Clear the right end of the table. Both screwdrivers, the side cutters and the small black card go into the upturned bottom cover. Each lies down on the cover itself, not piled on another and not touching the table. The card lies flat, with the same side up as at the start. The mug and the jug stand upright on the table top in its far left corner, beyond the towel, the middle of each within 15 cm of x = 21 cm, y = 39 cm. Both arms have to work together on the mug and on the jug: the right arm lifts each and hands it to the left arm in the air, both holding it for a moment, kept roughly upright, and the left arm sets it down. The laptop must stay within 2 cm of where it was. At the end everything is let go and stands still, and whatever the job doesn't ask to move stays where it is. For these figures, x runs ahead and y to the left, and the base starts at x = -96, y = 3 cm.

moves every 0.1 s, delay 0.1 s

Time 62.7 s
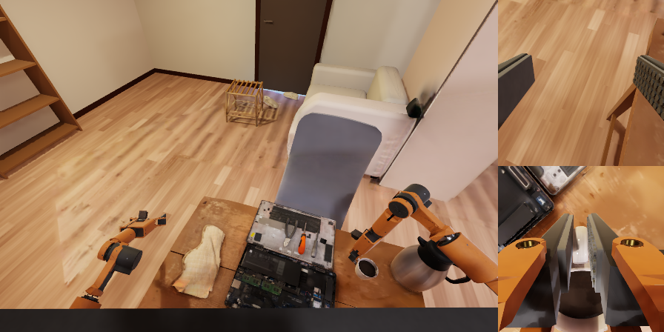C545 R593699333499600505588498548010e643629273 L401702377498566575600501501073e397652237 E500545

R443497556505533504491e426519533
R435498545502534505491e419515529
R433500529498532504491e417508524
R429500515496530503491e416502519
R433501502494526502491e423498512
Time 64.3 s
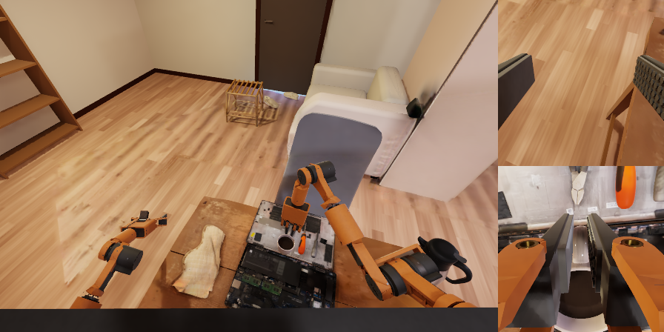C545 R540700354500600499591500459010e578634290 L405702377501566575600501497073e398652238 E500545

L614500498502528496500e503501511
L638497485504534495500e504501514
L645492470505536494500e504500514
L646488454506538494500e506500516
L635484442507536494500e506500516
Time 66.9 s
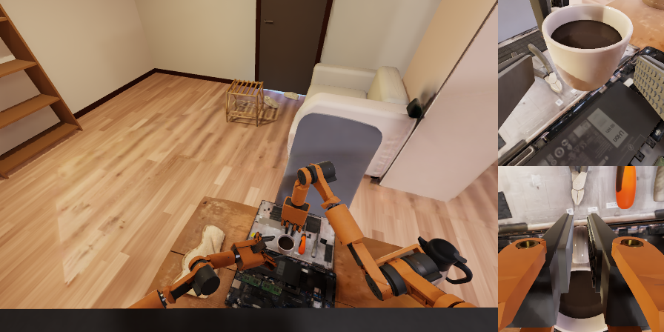C545 R540700354500600499591500459010e578634290 L531699341580547538543500410073e410652254 E500545

L505503503
L505502502
L505502502
L504502502
L504502502
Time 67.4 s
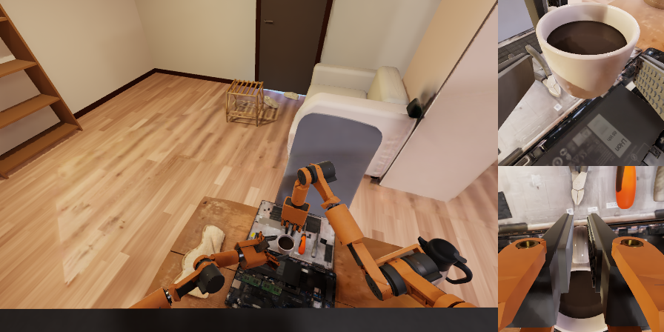C545 R540700354500600499591500459010e578634290 L534701342580547538543499410073e413651255 E500545

L504502502
L504502502
L503502502
L503502501
L504502501
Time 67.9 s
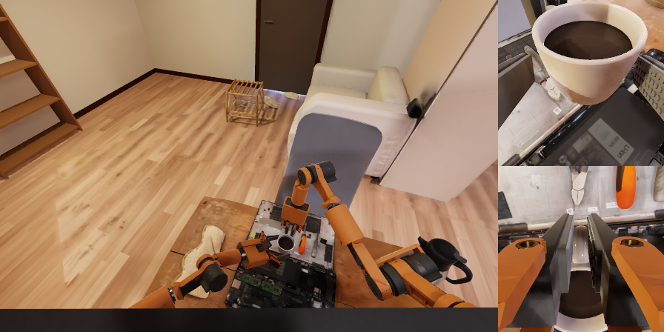C545 R540700354500600499591500459010e578634290 L536702343580547538543499410073e415651257 E500545

L504502502
L504501502
L504501502
L502501501500500500460e499499506
L501500500500500500460e497499504
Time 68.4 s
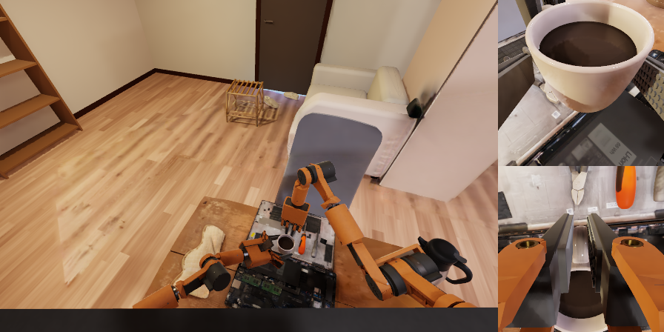C545 R540700354500600499591500459010e578634290 L538702343580547538543499410068e416650258 E500545

L500500500501501500460
L500501500500500500460
L499501500500500500460
L500500500500500500460
hold
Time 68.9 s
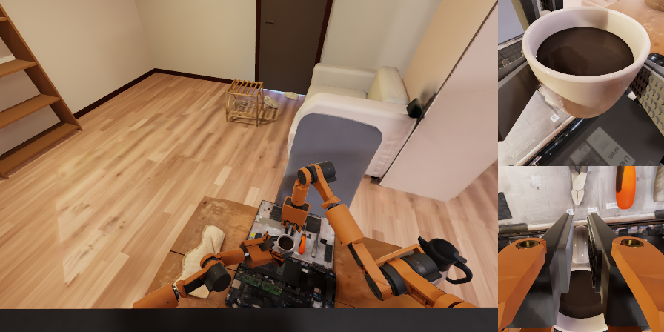C545 R540700354500600500591500458010e578634290 L538702343580546538543499410062e415650259 E500545

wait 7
R499500500500500500529
R500500500500500500529
R500500500500500500524
R500501499500500500506
hold
hold
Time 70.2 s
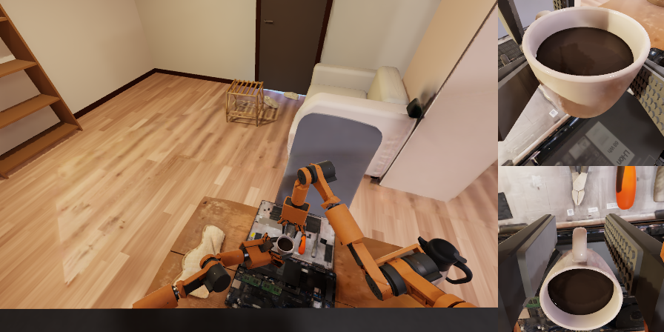C545 R540699354500600500591500459036e578634290 L538704343580547537543499410062e415650259 E500545

hold
R500486500
R500472500
R500468501
R499468501
R499481501
R500495501
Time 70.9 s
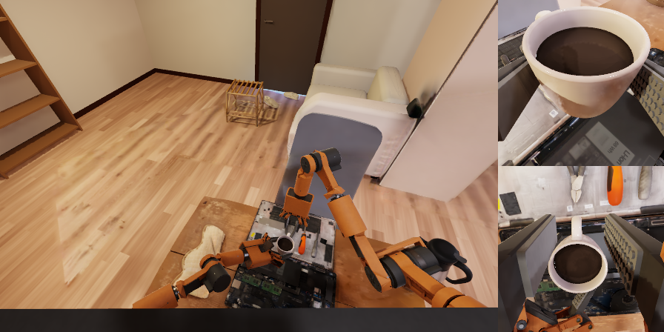C545 R540686354500600500591500458036e578631293 L538703343580547537543499410062e415650259 E500545

hold
hold
L495500509500498500490e500500502
L480502532501493501490e501499503
L460504559502486501490e503498505
L441504579503481501490e505497506
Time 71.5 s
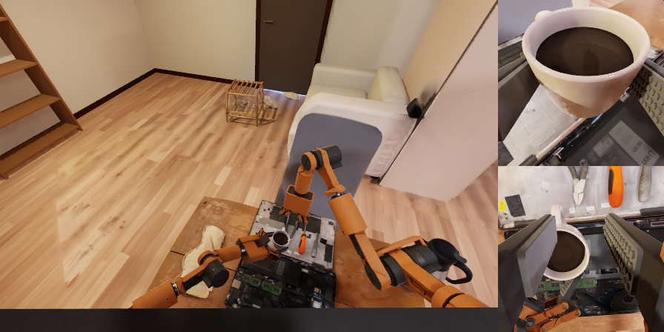C545 R540685355500600501591500458036e578631294 L529704356575547546552501415062e416649261 E500545

L424506587503477501490e507496507
L410508586502474500490e509496507
L401511577501473500490e510495507
L401513562500474499490e511495507
L405515546499476499490e512495506
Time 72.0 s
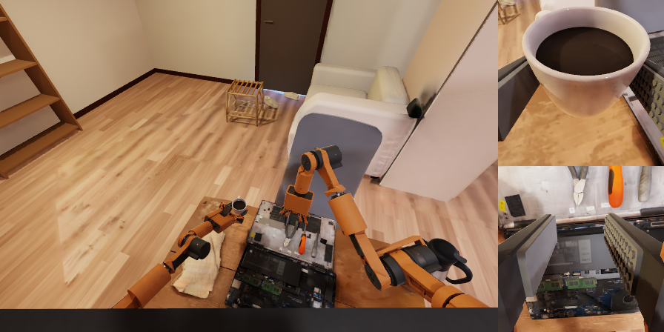C545 R540685355500600501591500458036e578631294 L486709395549546574583503444062e420648263 E500545

L416516531498479498490e511495505
L433516518498483499490e509496505
L451513509499487498490e507497503
L473509503500493500490e505498502
L490503501e502499501
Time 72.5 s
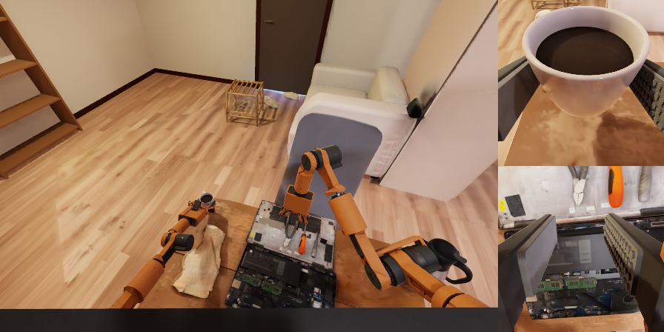C545 R540685355500600501591500458036e578631294 L449717408524547585596500473062e424646266 E500545

hold
hold
hold
hold
L500507500
L500513500
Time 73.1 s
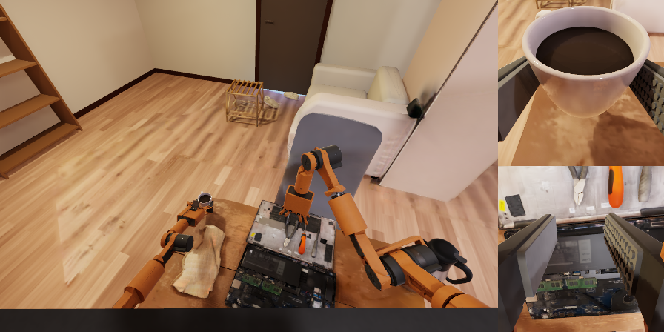C545 R540685355500600501591500458036e578631294 L448717408523547585597500474062e425645266 E500545

L500509501
L500509501
L499512501
L499508501
L500508501
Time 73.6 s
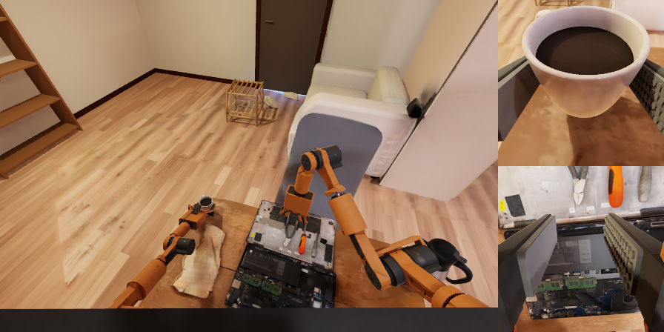C545 R540685355500600501591500458036e578631294 L449723408523548585597499474062e425644270 E500545

L500512501
L500509501
L500502501500500500514
L500500500500500500511
L500500500500500500510
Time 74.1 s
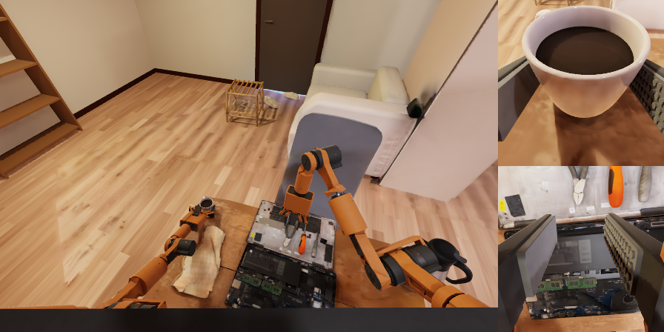C545 R540685355500600501591500458036e578631294 L449727408523547585597499474064e425642274 E500545

L500501500500500500506
hold
hold
hold
L497490489
L494479478
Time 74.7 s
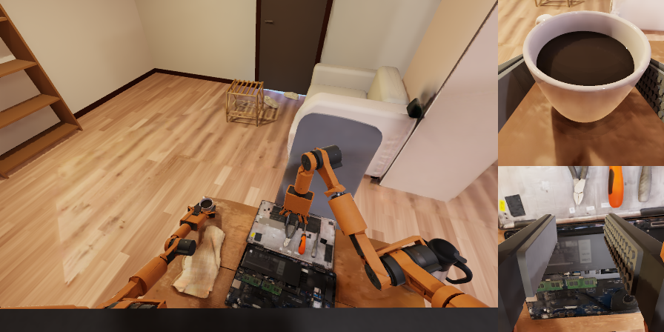C545 R540685355500600501591500458036e578631294 L449725408523546586597499474071e424643271 E500545

L491474463
L489469457
L489468454
L488467456
L490473462
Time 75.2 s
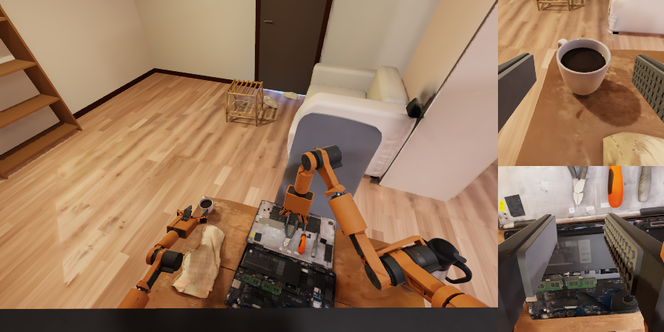C545 R540685355500600501591500458036e578631294 L443707389523546586597500474071e419652244 E500545

L492478469e484502466
L496489483504511519467e473502484
L498499495510522540467
L499501500512525545475
L499501500512525545495
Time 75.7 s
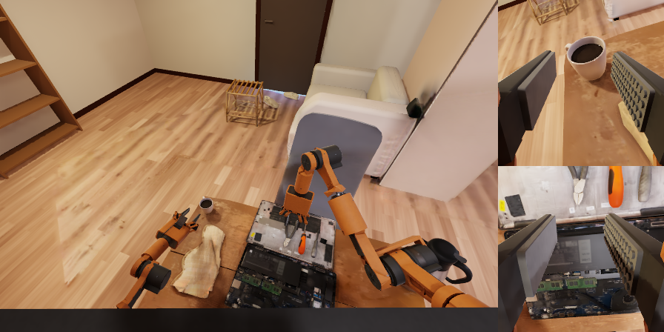C545 R540685355500600501591500458036e578631294 L441700379523547585583537457039e407653232 E500545

L499500500512525545500
L499500500512525545500
L499501501512524545500
L499501501512524545500
L499500500512525545500
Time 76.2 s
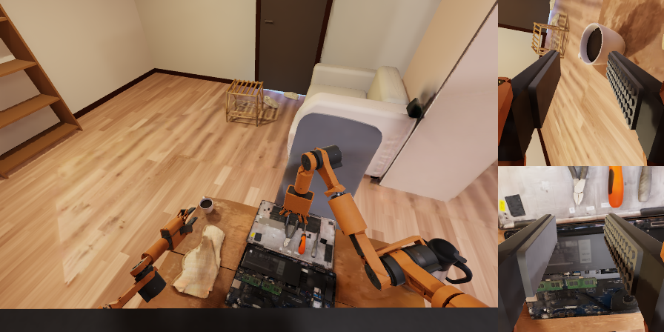C545 R540685355500600501591500458036e578631294 L441700379523547585501587451037e389651238 E500545

L498500501512525545500
L498500501513525545500
L498500501513525546500
L498500501512524545500
L498499501512524545500
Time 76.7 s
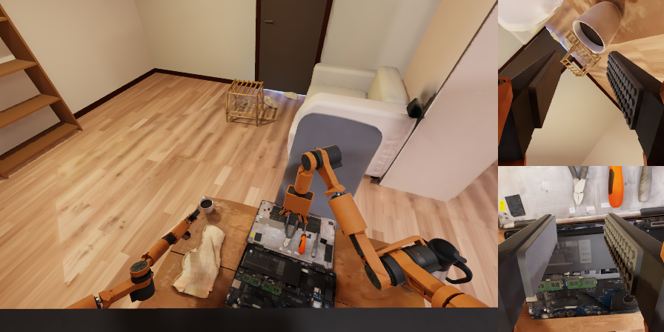C545 R540685355500600501591500458036e578631294 L441701378523547585418557490037e372644251 E500545

L499499501512524544500
L499499502512524544500e487487521
L498499502507514525500e496495507
L499500501501502504500
hold
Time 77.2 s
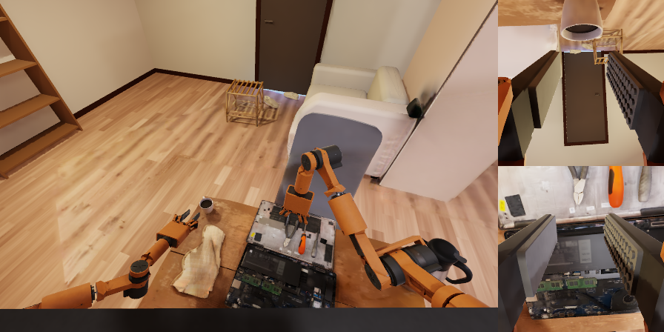C545 R540685355500600501591500458036e579631294 L441700379523547585404494528037e363638262 E500545

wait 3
R510493496501496500500
R520485493502492501500
R532478491502489501500
R538473489502487500500
R540472488503486500500
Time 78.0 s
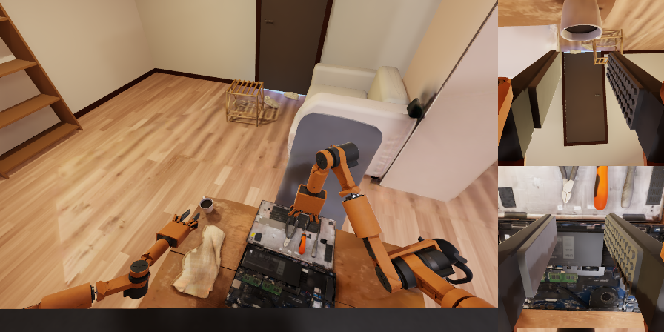C545 R549678351499600503596502471036e587632293 L440700379523547585404495528037e363638262 E500545

R540472488503486501500
R541472488503486501500
R541471489504486500500
R540471488504486500500
R540472488503486501500
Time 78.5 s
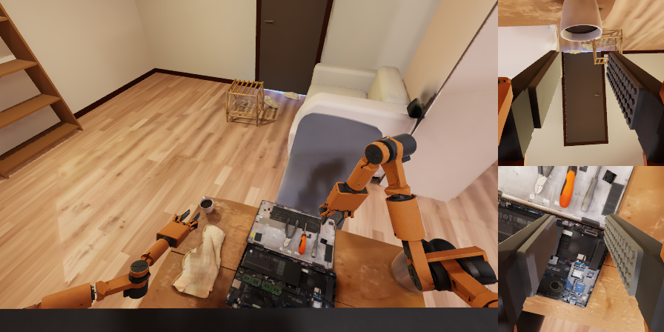C545 R570663345496600508600504499036e605632292 L440700379523547585404495528037e363638262 E500545

R534476490502489501500
R528480493502492500500
R515490496503473497500
R503498499503453495500
R501500500503449494500
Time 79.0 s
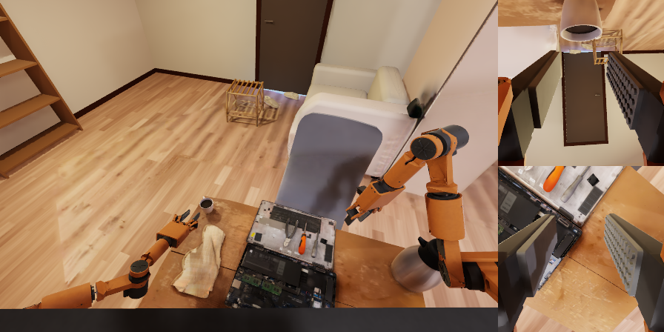C545 R583653341494599511587500549036e622627293 L440700379523547585404495528037e363638262 E500545

R502500501503450494500
R501500500503450495500
R501499500503449494500
R501500500502472496500
R501500501500495499500
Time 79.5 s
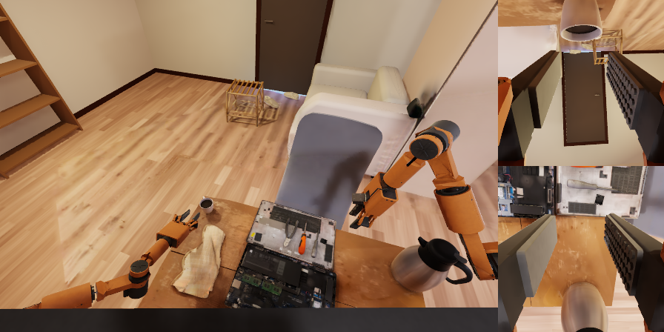C545 R583653341494599511524491597036e632621294 L440700379523547585404495528037e363638262 E500545

hold
hold
R501499502e501501499
R504496507502500501500e500501498
R508492513504501502500e499503497
R513488519506502502500e498503497
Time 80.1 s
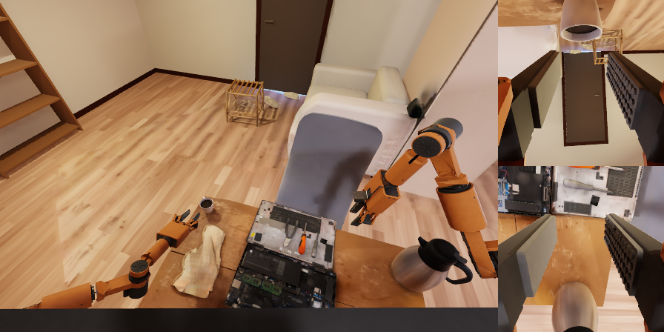C545 R585651343493599513522489597036e633620295 L440700379523547585404495528037e363638262 E500545

R519485523507503502500e497504497
R526483526507505503500e496505496
R534483526507506503500e496505495
R542484523507506502500e496506494
R550486519507508502500e496506493
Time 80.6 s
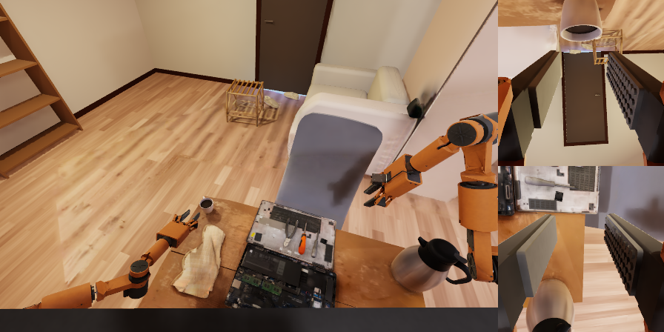C545 R599643356491596527529477593036e631622292 L440700379523547585404495528037e363638262 E500545

R557489513505509502500e496506493
R563495505503509502500e497506493
R567501497502510502500e498506492
R569507488500511502500e498506491
R568514478498511502500e499506491
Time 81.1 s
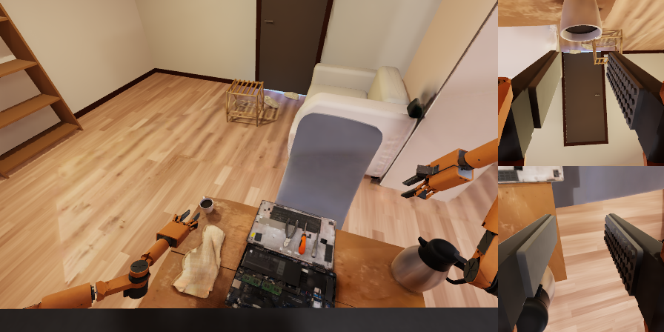C545 R636640359493593535545471584036e630626288 L440700379523547585404495528037e363638262 E500545

R564520469496510503500e500506490
R559526461495509504500e500506490
R552529455494508505500e500506490
R543532452493508506500e501505490
R535532451493507507500e501505491
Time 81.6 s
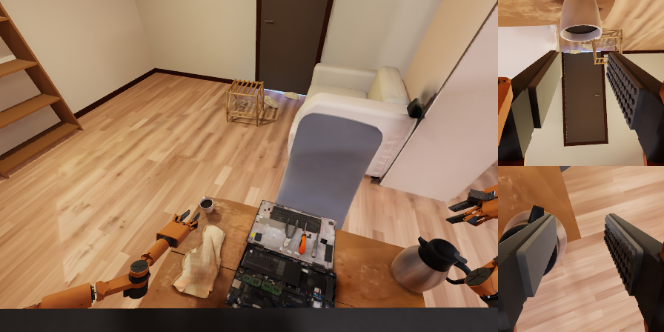C545 R663651341492596529558481579036e630628284 L440700379523547585404495528037e363638262 E500545

R527531451494505507500e501505491
R519528454495504507500e501504491
R512524461495504506500e501504493
R507520468496503505500e501503494
R504515476497501504500e501502495
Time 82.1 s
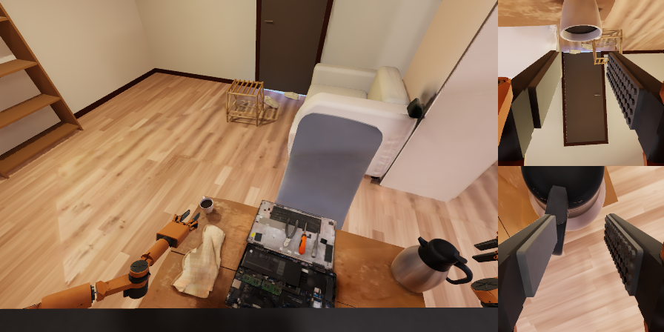C545 R675666318483597520565496576036e631630280 L440700379523547585404495528037e363638262 E500545

R502508486498501502500e501501498
R501503495e500500499
hold
hold
hold
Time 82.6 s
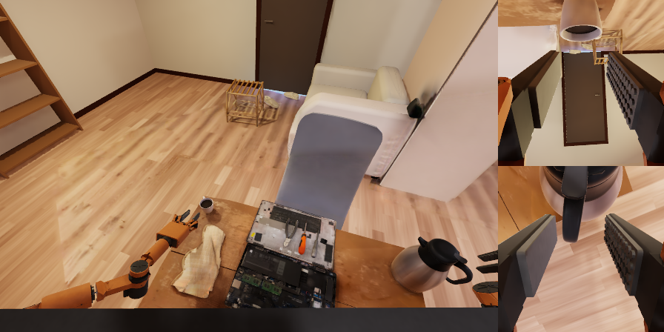C545 R676669313481596518566499575036e630631278 L440700379523547585404495528037e363638262 E500545

hold
R498503498500505501500
R496506495500510501500
R494516496500510500500
R494525497500509500500
R494531500500505500500
R495533503
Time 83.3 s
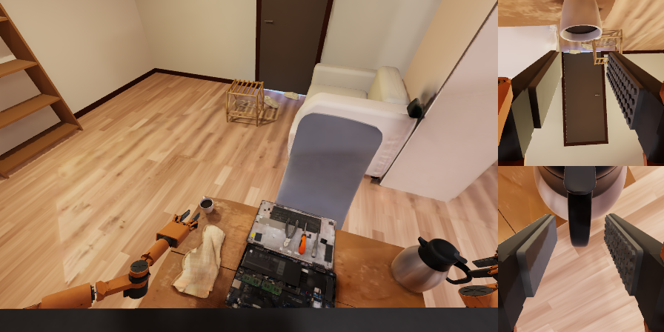C545 R674678311484596521577499564036e623635277 L440700379523547585404495528037e363638262 E500545

R495532504
R495530505
R493520508
R491509510
R494503507500500500463
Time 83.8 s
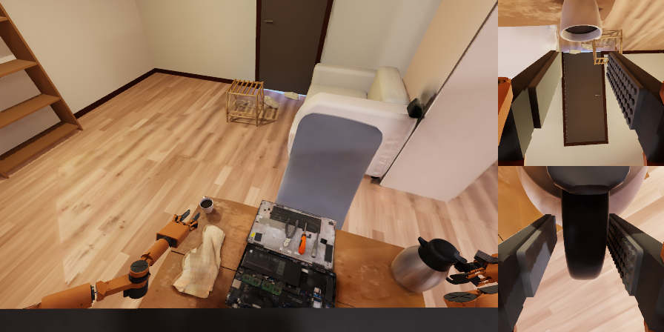C545 R671691314483596520577500564036e617638275 L440700379523547585404495528037e363638262 E500545

R498501502500500500463
R500500500500500500475
R500500500500500501480
R500500500500500501480
R500500500500500500480
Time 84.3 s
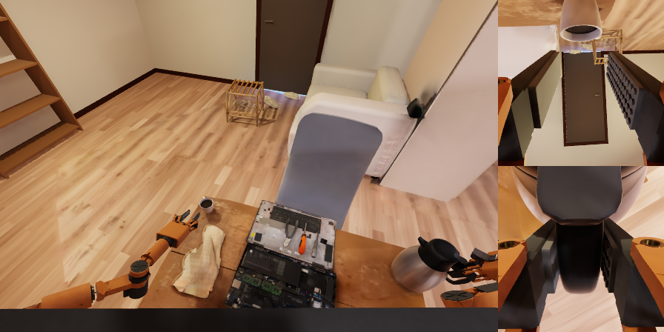C545 R670691315483596521577500564021e616637276 L440700379523547585404495528037e363638262 E500545

R500484500500501500490
R499469500
R499468501500506500490
R502470502500511499490
R501483501501506500490
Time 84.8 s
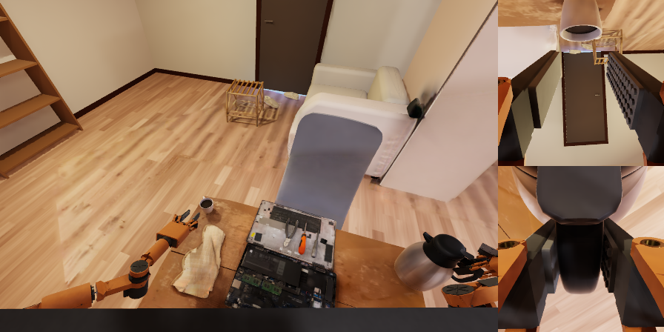C545 R669681314484597520581501558021e617636279 L440700379523547585404495528037e363638262 E500545

R500494501
R500499501
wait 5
R500500501e500500501
R498500504e499500501
R495499508499501500490e497500502
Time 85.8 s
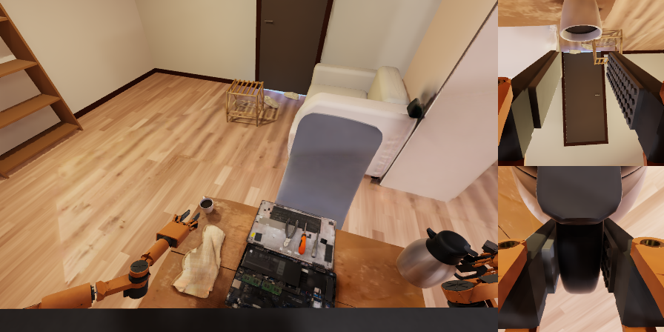C545 R669678315484596521583501556021e617635281 L440700379523547585404495528037e363638262 E500545

R491499512499502501490e496500503
R488500516e494500504
R485500520500502501490e492500505
R483499522499503501490e491499506
R479498525499502502490e491499506
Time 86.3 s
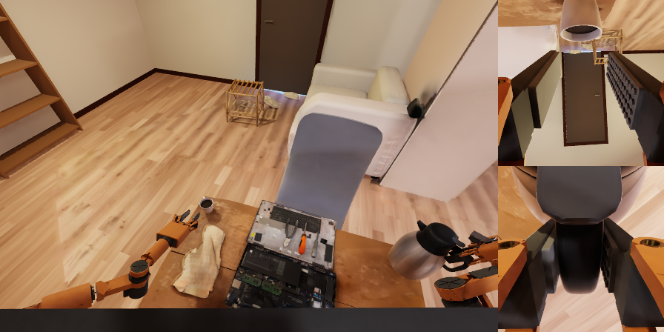C545 R663678323484597520585503552021e614635282 L440700379523547585404495528037e363638262 E500545

R475498528499502502490e490499507
R472497530499503502490e487499507
R469497532499503502490e486498508
R466496533499503501490e485498508
R462496534499504501490e484498508
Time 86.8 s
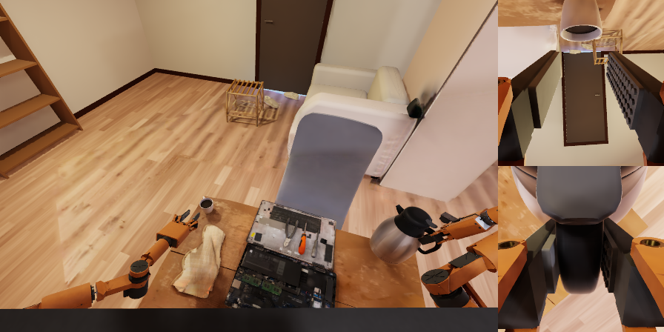C545 R649677338482596519589508545021e608634286 L440700379523547585404495528037e363638262 E500545

R458495534499504502490e484498508
R456494533499504502490e484497509
R453494532498504501490e483496509
R449494532498504501490e482496509
R447493530498504501490e482496509
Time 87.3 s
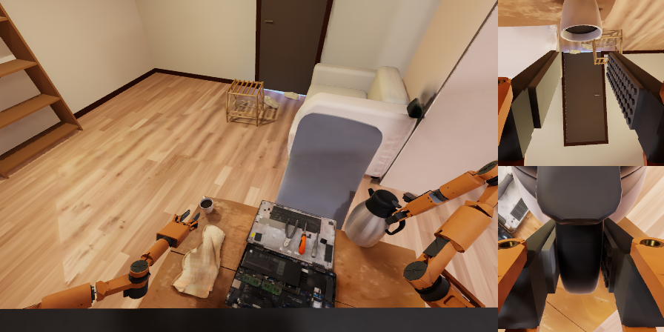C545 R626674354481597517593512536021e599632290 L440700379523547585404495528037e363638262 E500545

R445493528498505501490e482495508
R443493526498506501490e481495508
R442493523498506501490e481495507
R441493520498506500490e481495507
R441493517498506500490e481495507
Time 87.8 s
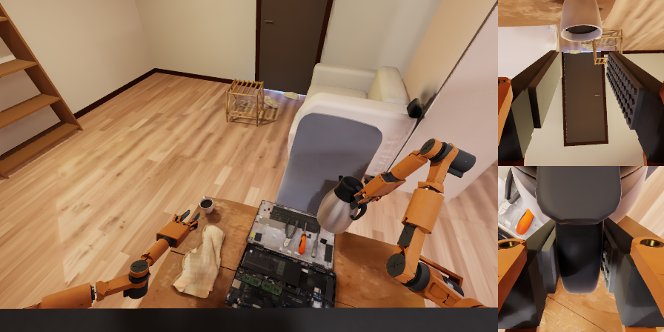C545 R597671367482597514596515522021e590630294 L440700379523547585404495528037e363638262 E500545

R441494514499506500490e481494506
R441494511499507499490e482494506
R442495508498507498490e482493506
R444496506498507498490e482493506
R446497504499507498490e483493505
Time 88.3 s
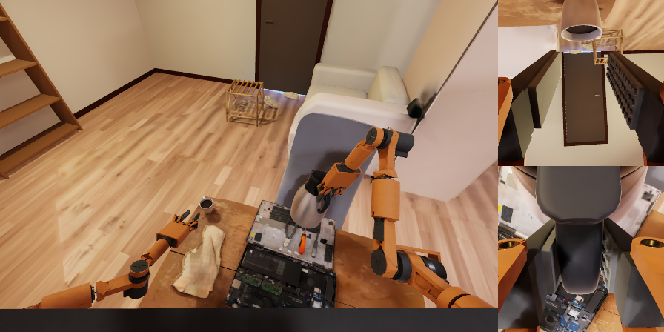C545 R566668372486598512599513507021e581627297 L440700379523547585404495528037e363638262 E500545

R449497501500508498490e484494504
R452498498500508498490e484494504
R455500497500508497490e484493504
R457501496500509497490e485493504
R461501495501509497490e486493504
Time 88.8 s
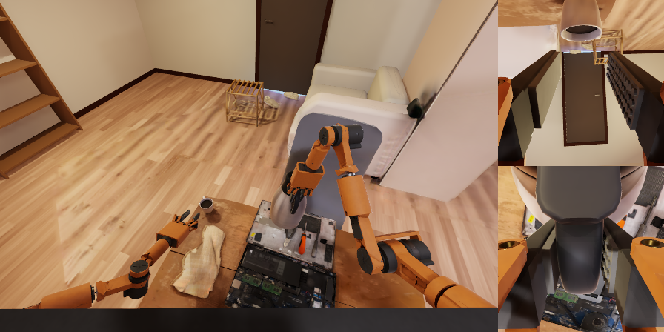C545 R541668371492599513599509490021e573624299 L440700379523547585404495528037e363638262 E500545

R465501494501508496490e487493503
R468503494501509496490e487493503
R471503494502509497490e488494503
R474503494503508497490e489495502
R478503494503508496490e490494502
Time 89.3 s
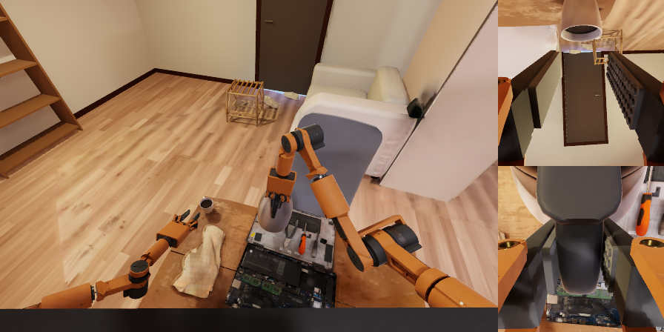C545 R524670367501599515596503472021e566621301 L440701379523547585404495528037e363638262 E500545

R480503495503508497490e490494502
R483503496503507497490e491494502
R485503497503507497490e492495502
R488502497503506498490e493495502
R490502498503505498490e494497501
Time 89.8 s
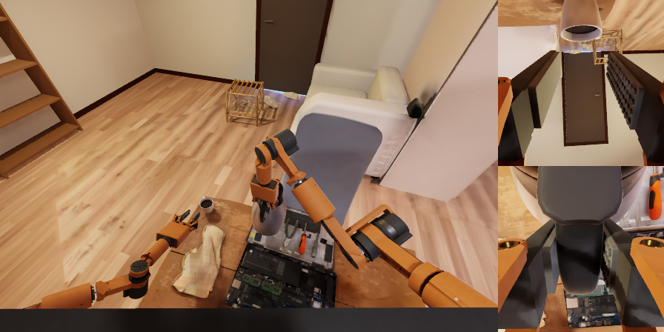C545 R515672364508598518591500458021e562618302 L440701379523547585404495528037e363638262 E500545

R492502499503505498490e494496501
R494502499502504498490e495497501
R495501500502503499490e496498501
R497500501502503499490e498499500
R498500501e498499500
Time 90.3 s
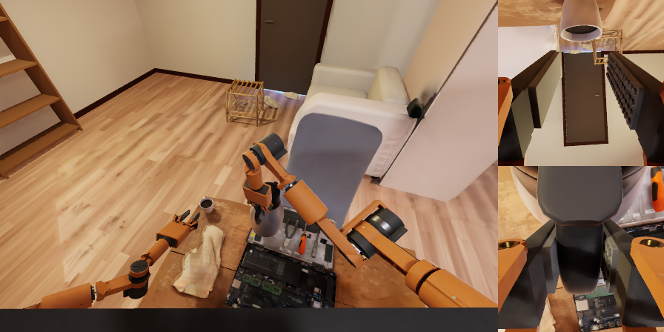C545 R511673362513597520587499451021e560617302 L440701379523547585404495528037e363638262 E500545

Re499500500
hold
R500499502
R500499502
hold
hold
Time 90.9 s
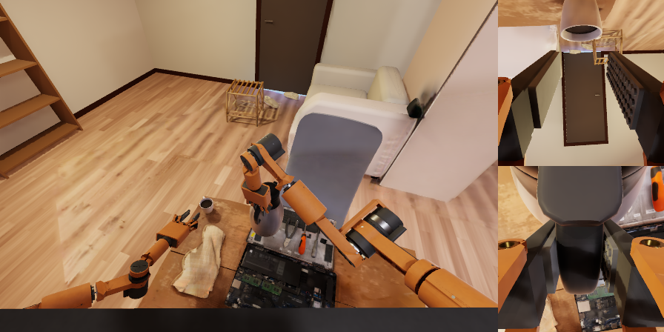C545 R511673362513597521587499451021e559616302 L440701379523547585404495528037e364638262 E500545

hold
L502499501e502501500
L507496502500498501500e509504501
L514493503499496501500e518509503
L522491503497495500500e527512504
L529491500495494500500e535514504
L535492495493495501500e541514505
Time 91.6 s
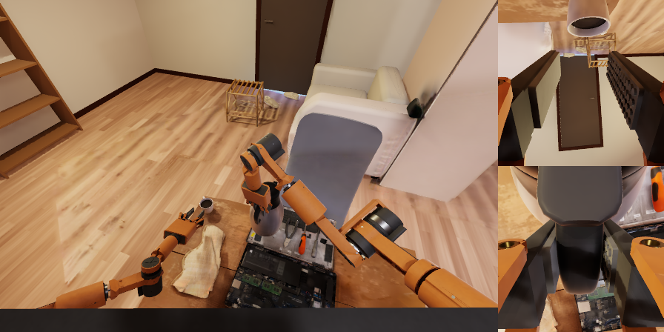C545 R511673363513597521587499451021e559616302 L447698380516550585403493523037e373642264 E500545

L543494488490497501500e547513506
L550495480486499501500e551511507
L555495473484502502500e553508507
L560492466484506502500e553505507
L562489461484510501500e550502505
